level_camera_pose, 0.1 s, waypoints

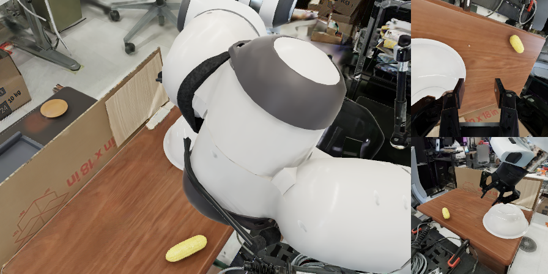R 38 648 637, -31 83 -45, -24 -53 -81, 46. Camera 790, 0 73 68, 100 0 0
R510662409469583455476447419046

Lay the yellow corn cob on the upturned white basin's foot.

R506660400477589461489458410051
